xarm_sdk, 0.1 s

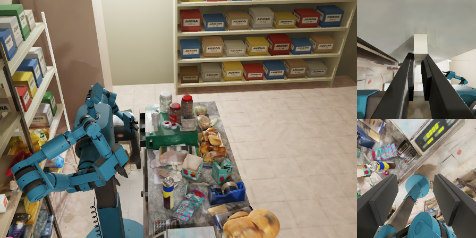R 183 -494 459, 28 1 -96, -67 -72 -20, 43. L 216 407 59, 57 -82 0, 0 0 100, 8. Camera 341 -1552 1530, 8 81 -58, 100 -9 0
right.set_servo_cartesian([183.2, -493.6, 459.3, -168.4, -11.2, -45.0])
right.set_gripper_position(503)
left.set_servo_cartesian([216.1, 407.3, 58.7, 90.0, 0.0, 34.8])
left.set_gripper_position(95)

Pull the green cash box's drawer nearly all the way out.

right.set_servo_cartesian([183.2, -493.6, 459.2, -168.4, -11.2, -45.0])
right.set_gripper_position(499)
left.set_servo_cartesian([202.4, 407.4, 58.7, 90.0, 0.1, 34.8])
left.set_gripper_position(0)
